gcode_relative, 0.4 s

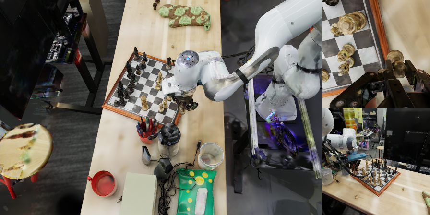R 465 150 117, -1 0 -100, -84 54 1, 25. Camera 512 661 1101, 4 -45 -89, -100 -7 -1

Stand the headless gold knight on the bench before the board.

G91 G1 X-27.1 Y9.8 Z-4.3 A0.0 B-0.1 C-16.1 S0.3
